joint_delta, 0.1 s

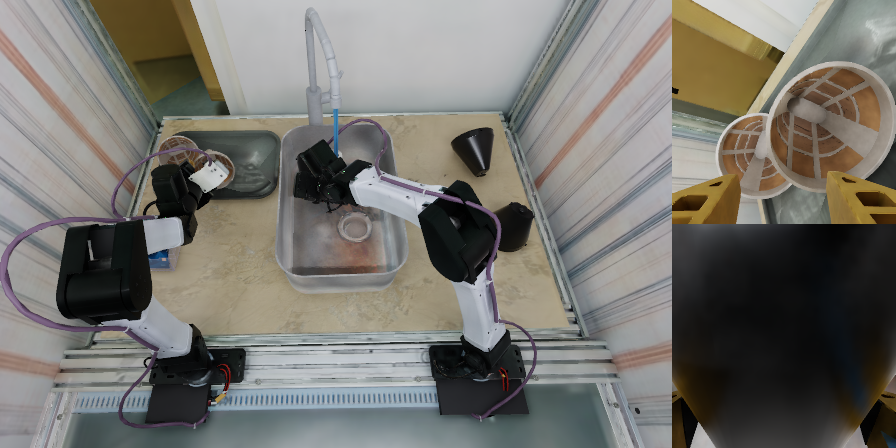R joints 43 122 92 -25 8 42, 415 44 90, 51 29 -81, 4 -95 -31, 81. L joints 6 95 39 34 2 57, 451 349 127, 92 7 -39, -28 -56 -78, 39. Camera -119 0 849, 49 0 -87, -1 -100 -1

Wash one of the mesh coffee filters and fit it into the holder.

R506521484515540509459 L503508503515483498501
